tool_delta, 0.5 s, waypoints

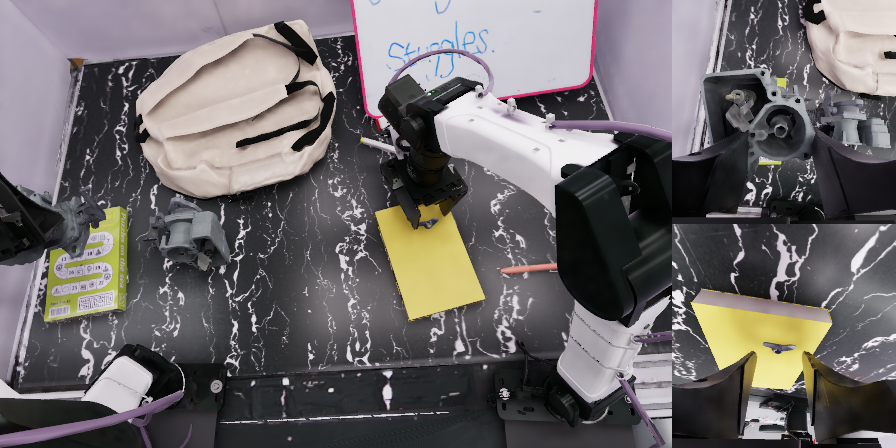R 105 670 278, -2 100 1, 91 1 42, 53. L -479 522 219, -8 65 75, 96 -15 23, 62. Camera 717, -7 93 36, 100 8 0

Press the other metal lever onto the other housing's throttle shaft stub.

R495499517499497499501 L476438521525495524459
